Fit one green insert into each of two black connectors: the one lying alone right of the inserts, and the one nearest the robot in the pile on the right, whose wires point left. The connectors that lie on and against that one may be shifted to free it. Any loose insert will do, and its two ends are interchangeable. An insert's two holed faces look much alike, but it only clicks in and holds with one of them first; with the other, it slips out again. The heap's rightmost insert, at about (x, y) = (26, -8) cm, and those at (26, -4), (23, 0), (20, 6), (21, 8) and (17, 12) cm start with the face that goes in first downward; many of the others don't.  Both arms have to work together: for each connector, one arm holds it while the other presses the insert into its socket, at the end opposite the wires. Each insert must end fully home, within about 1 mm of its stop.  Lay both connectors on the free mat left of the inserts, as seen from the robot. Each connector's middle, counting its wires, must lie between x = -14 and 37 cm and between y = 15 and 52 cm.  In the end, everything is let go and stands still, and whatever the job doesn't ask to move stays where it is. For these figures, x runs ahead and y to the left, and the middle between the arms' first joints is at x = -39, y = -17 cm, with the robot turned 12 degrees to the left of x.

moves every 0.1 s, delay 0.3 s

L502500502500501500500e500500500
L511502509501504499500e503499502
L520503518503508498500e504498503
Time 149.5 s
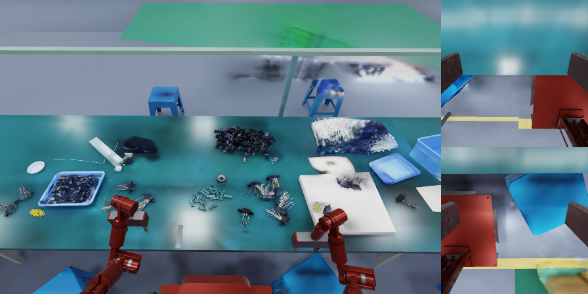C548 R603792342501600500600499499094e631763308 L396790366499600502600501499094e392763322

L529504525505511497500e505496505
L539506531506514496500e507495507
L548507535506516495500e508493509
L555507536507518495500e509491510
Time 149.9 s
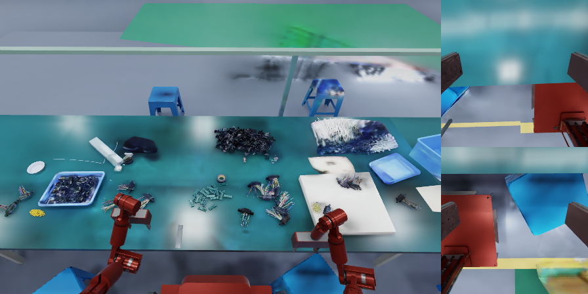C548 R603792342501600500600499499094e631763308 L401791371501600505600499493094e393762323

L562507536508519494500e510491510
L566508532508519494500e510490510
L569509529508519494500e511489510
L569509526508518493500e512489510
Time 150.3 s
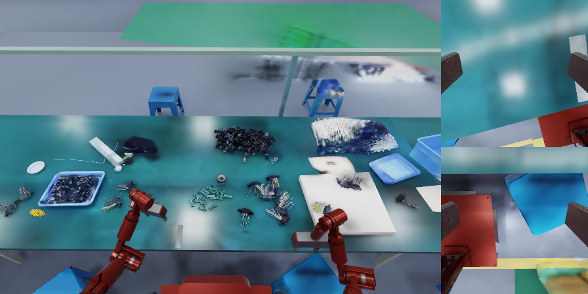C548 R603792342501600500600499499094e631763308 L421794387510598515595495469094e395759326

L568509522509517493500e511489510
L567509518509516493500e511488509
L562509515508514494500e512488509
L555508513508513495500e513487509
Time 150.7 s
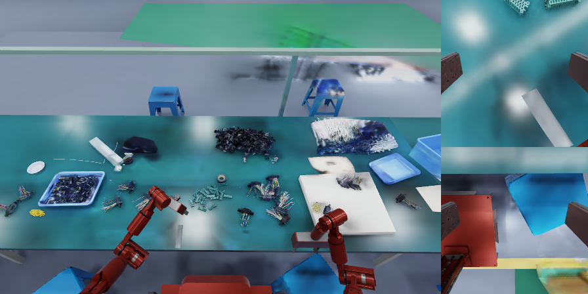C548 R603792342501600500600499499094e631763308 L450798400525594522582492443094e400754331

L550507512508512495500e512488508
L542507511507509496500e511489507
L535506510507508496500e510490506
L529504508506507497500e508492504
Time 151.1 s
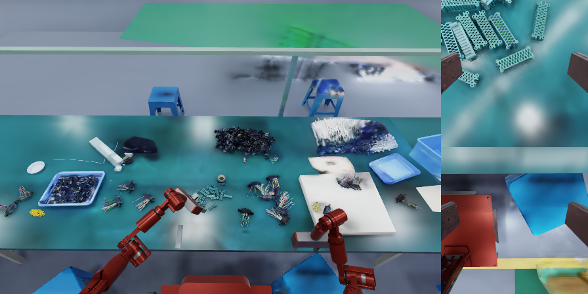C548 R603792342501600500600499499094e631763308 L474802407538588528568494427094e404749335

L522503506505505498500e507493503
L517501504504503498500e505496502
L510501502502502499500e503498501
L506500500e502499501
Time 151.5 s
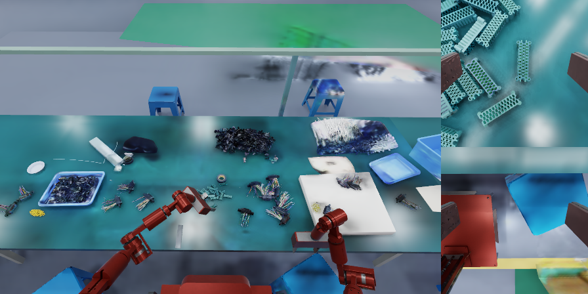C548 R603792342501600500600499499094e631763308 L487805411545584532560498420094e407745337

L504499498
L503500497
L503500498
L503500498
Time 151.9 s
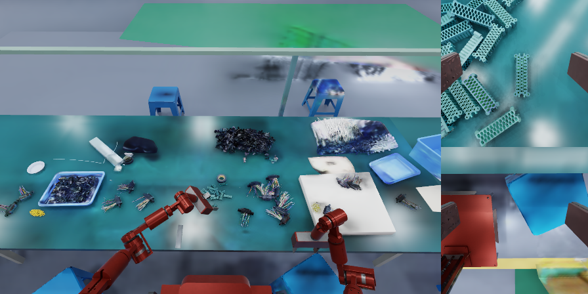C548 R603792342501600500600499499094e631763308 L490805413546582533559500419094e408744338

L503499498
L502500499
hold
hold
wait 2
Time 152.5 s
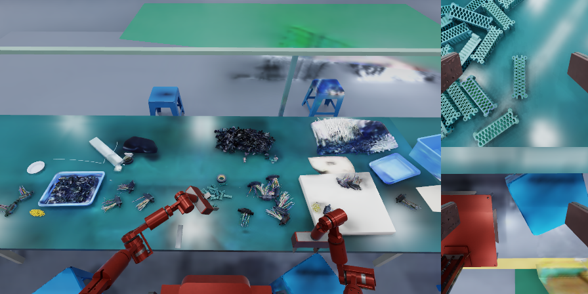C548 R603792342501600500600499499094e631763308 L491805413547582533558500419094e409744338

R499500501e499500501
R495501505500497502500e498500502
R490502511500493504500e496499504
R485502516501490505500e493499506
R481502521501488507500e491499508
R478503525501486508500e489498510
R474503528503484508500e488498511
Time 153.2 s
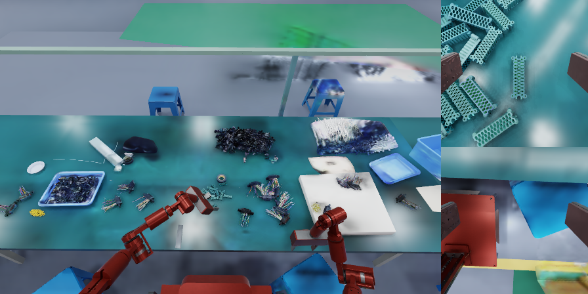C548 R600793345497600500600503506094e630763309 L491805413547582533558500419094e409744338

R471503530504482509500e487497512
R470504532504481510500e485496513
R469505534505481509500e484496513
R468505534506481509500e483495514
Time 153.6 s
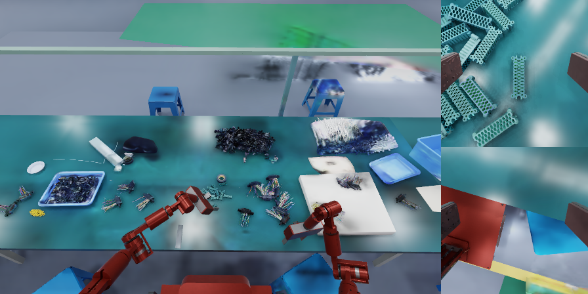C548 R591794356485599501595514529094e625762313 L491805413547582533558500419094e409744338

R467505534507480509500e483494514
R468506533508480508500e483493513
R469507532508482507500e482493513
R471508530508483506500e483493512
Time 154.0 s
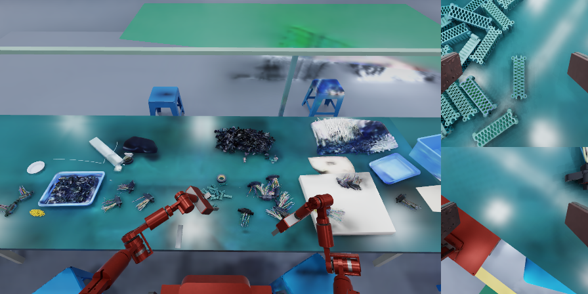C548 R577796371471596502579523557094e619761318 L491805413547582533558500419094e409744338

R472508528509483505500e483493512
R474508525509484504500e484493510
R476509523508485503500e485493510
R480508519508487503500e487493508
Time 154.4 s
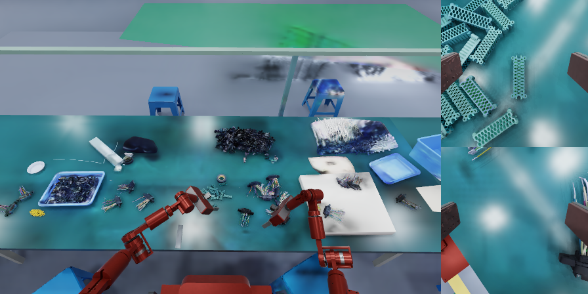C548 R565799384460592504557521579094e612758324 L491805413547582533558500419094e409744338

R482507517507489502500e488495506
R485507514506490501500e489494506
R489506510505492501500e492496504
R492505507504495500500e494498503
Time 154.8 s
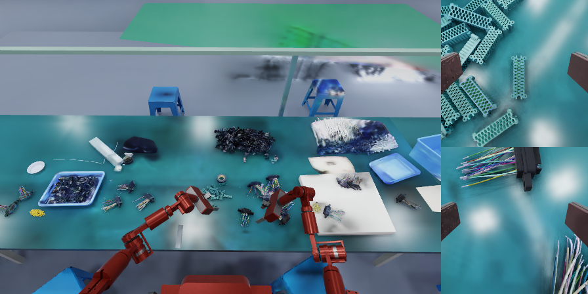C548 R556803394455589507538513592094e606755327 L491805413547582533558500419094e409744338

R495503504502497500500e496498502
R498501502e498499501
hold
hold
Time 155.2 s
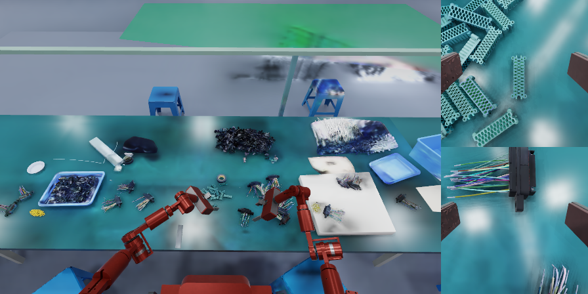C548 R551805398453588508528507596094e603754329 L491805413547582533558500419094e409744338

hold
hold
R500501500500500500460 L501501499500500500460
R500502500500500500460 L501501499500500500460
R500502500500500500460 L501501499500500500460
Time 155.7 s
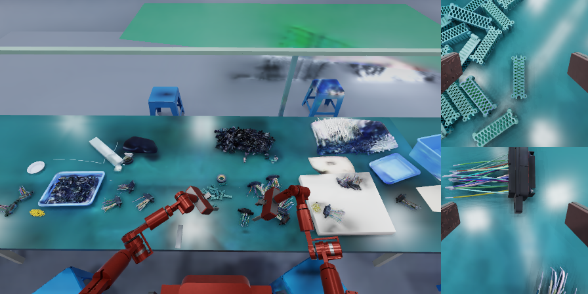C548 R551806398453588508528506596094e602753329 L491805413547582533558500419094e409744338

R500502500500500500462 L501502499500501500460e506509495
R500502500500500500474 L501502499500501500473e506510494
R500503501500500500491 L502502498500500500491
R501503501 L502502499
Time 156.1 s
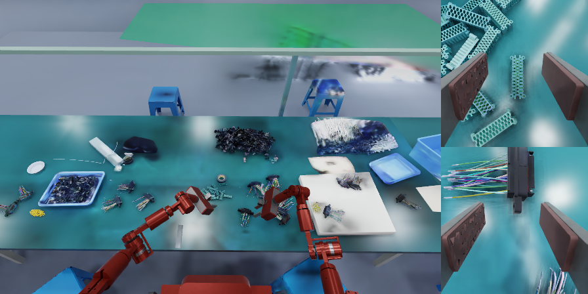C548 R551806399453588508528506596039e602753329 L491805412547582533557500418038e409744337

R501502500 L501502499
Re495501499
Re494501499
hold
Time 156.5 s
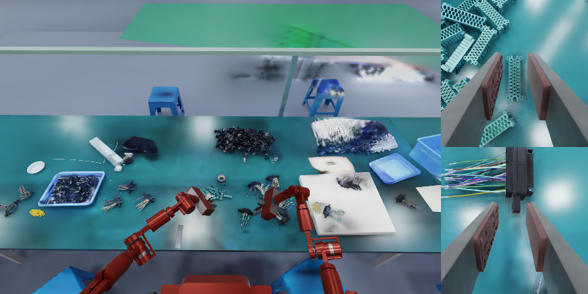C548 R551807399453588508528506596023e602753329 L492806412547582533557500418021e411747336

hold
hold
hold
hold
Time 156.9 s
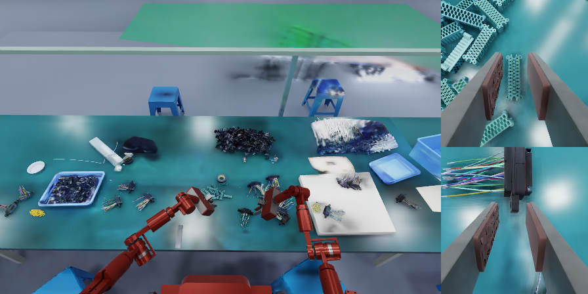C548 R551807399453588508528506596023e601754329 L492806412547582533557500418021e411747336

R500504501 L500503501
R500507501 L499507501
R500508501 L499508500
R501508501 L500507500
R499509501 L500507501
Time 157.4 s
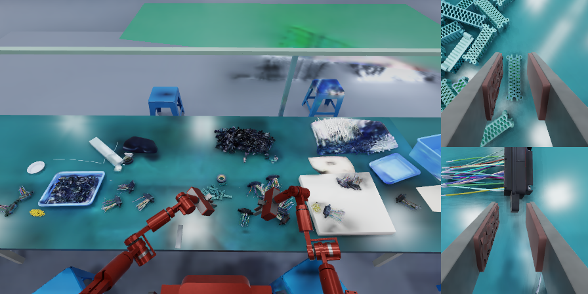C548 R551808399453588508528506596023e601754329 L492807412547582533557500418021e411747336

R497510501 L499507501
R496507501499500500488 L500508500
R496504501499500500488 L500509500
R494502502500500500494 L500507500
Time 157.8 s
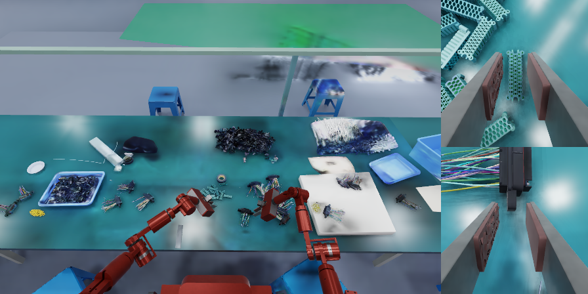C548 R551812400453588508528506596023e600754329 L492810412547582533557500418021e412748335

R492501502 L500505500
R495500501 L500502500
R498500501500499500489 L500501500500500500479
R500500501500500500489 L500500500500500500479
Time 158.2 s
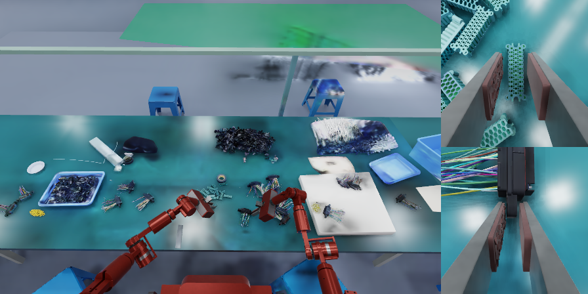C548 R549814400453588507528507596011e598754329 L492813412547582533557500418021e412749335

R500500500500500500492e496502498 L500500500500500500488
R500500500500500500492 L500500500500500500488
R500501500500500500492 L500500500500500500488
R500494500 L500494500
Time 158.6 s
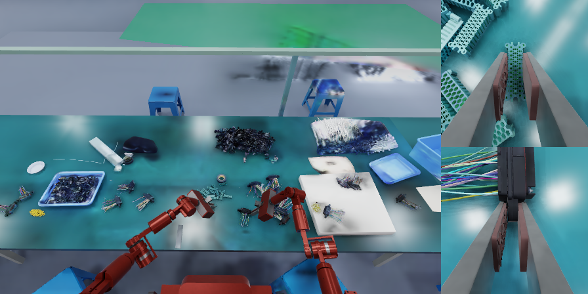C548 R548814400453588507528507596008e598753330 L492814412547582533557500418012e412749335

R500487500 L500488500
R500483500 L500484500
R500480500 L500480501
R500488500 L500487501
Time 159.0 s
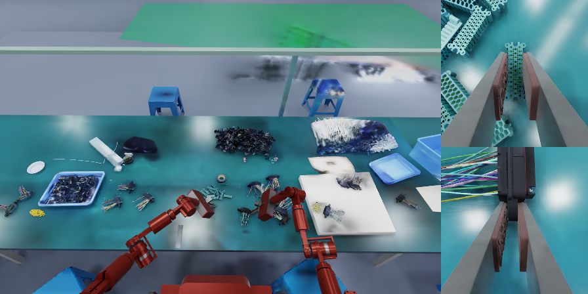C548 R548812400453588507527507596008e597753330 L492812411547582532557500418012e412748335

R501497500 L500497500e501503498
R501499500 Le502504497
R500500501
hold
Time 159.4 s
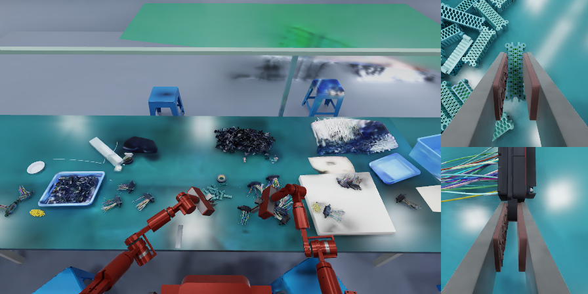C548 R548807400453588507527507596007e597752331 L492806412547582533557500418012e412747336

hold
hold
hold
hold
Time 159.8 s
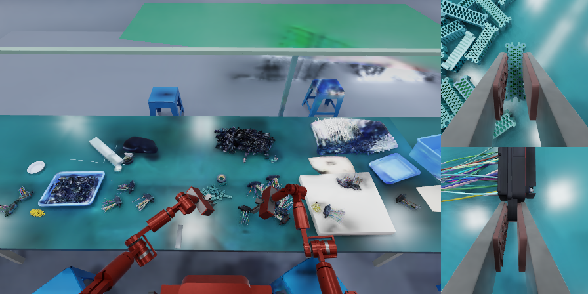C548 R548807400453588507528507596007e597752331 L492807412547582533557500418012e412747335

hold
R497496498505499498493 L502494498501502499490
R495492497509498496493 L503489496502504498490
R492490495513497495493 L505485493502506498490
R491488494516497494493 L505484491502508498490
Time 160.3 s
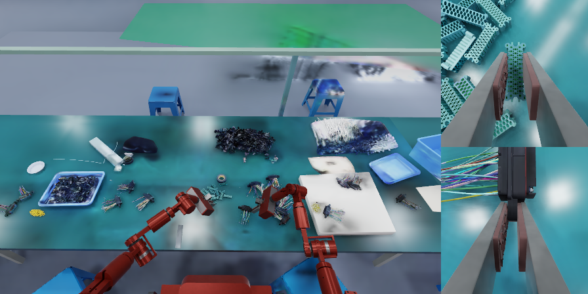C548 R548806401454588508528505596007e597753330 L492806412547582533557500418012e411747335

R490488493517497493493 L506482491503508497490
R490487494517496493493 L505481492503508497490
R490488494516497493493 L505481492502508498490
R490487494517497493493 L505480492502508497490
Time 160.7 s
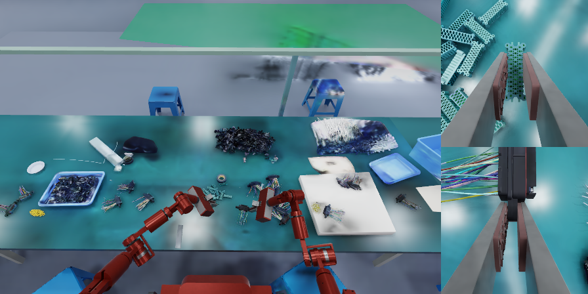C548 R544801399460588525523483596007e597761323 L495799408554579530548501412012e409748336

R490486494517496493493 L506480491503508497490
R489486494517497494493 L506480491503508497490
R490486495517497494493e498513483 L506480491502509497490
R490486495517497493493 L506480492502508498490
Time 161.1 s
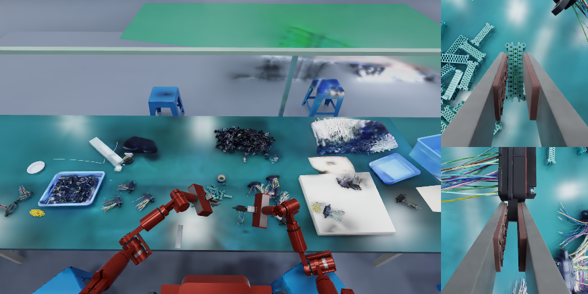C548 R540795396467583545514457589007e597768316 L498791404560575526537503407012e406746337

R489486494517497493493 L506479492503508498490
R489486494517496493493 L506480491503509497490
R490486495517497493493 L506481491503508497490
R490486494517497493493 L506482491503508497490
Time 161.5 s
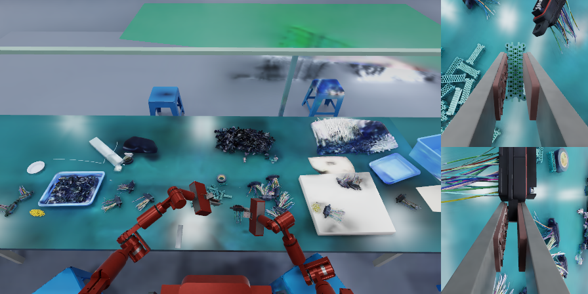C548 R535788394473572564505434575007e597773310 L500782400566572521524506403012e404744338

R490487494517496494493 L505483491502508497490
R489487494517497494493 L505483492502508497490
R490488494517497493493 L506484492503508497490
R489486494517496493493 L507485491503508497490
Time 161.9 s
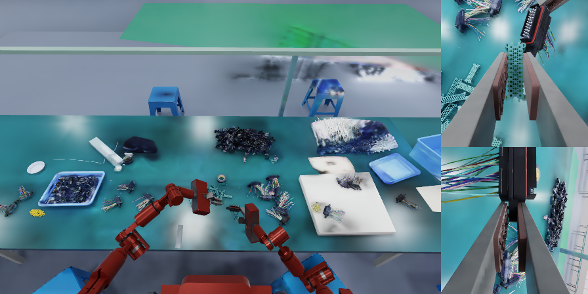C548 R530782391475556579493417556007e598777304 L503774396572568515512509401012e403742339

R489487494517497493493 L506487491502508498490
R489488494517497493493 L506486491502508498490
R489487493517496493493 L506486491503509497490
R489487493517497494493 L506487491503509497490
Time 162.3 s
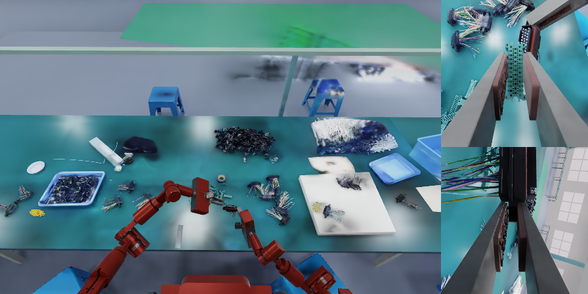C548 R525776389476536590481407532007e600780299 L505768393576565509500513401012e403740340

R491487495514497495493e500506486 L505488492502507498490
R493489495511497495493 L504490494501505498490
R497494498506499498493 L502495497
hold
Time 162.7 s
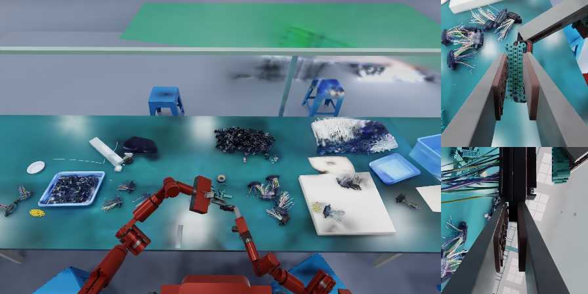C548 R521770387474515595471404507007e602782294 L507762389579562501488517402012e404737341

hold
hold
hold
hold
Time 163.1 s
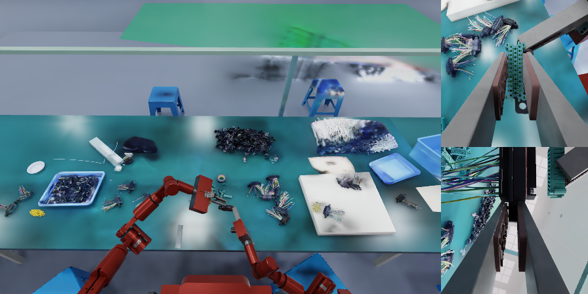C548 R520768386473509596468405499007e602783292 L508761388579561499485518403012e404736341

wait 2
L501501499
L501502499
L501502498500501499490
L502502498
L502502499
L501502499500500499490
L501502499
L501502499
L501502500
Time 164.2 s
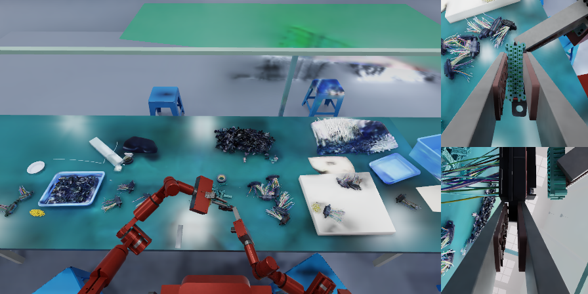C548 R520769386473509596468405499007e602783292 L509761387580560498485518403012e405737341

L500502500
L500502500
L501502500
L501503500
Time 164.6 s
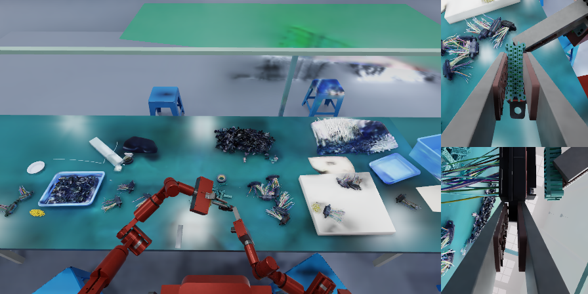C548 R520769386473509596468405499007e602783292 L509762387580559498485518403012e405738341

L501503500
hold
hold
hold
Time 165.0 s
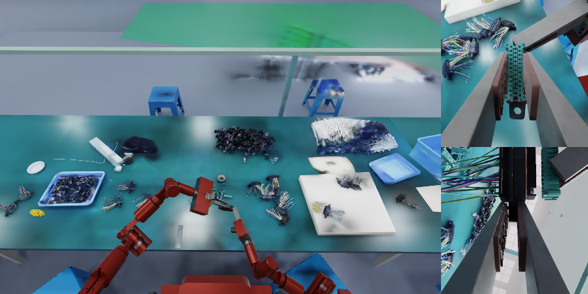C548 R520769386473509596468405499007e602783292 L509763387581559498485518403012e405738340

hold
L500502501501501499490
L500504501
L500504501501501500490
L500502500
L500502499
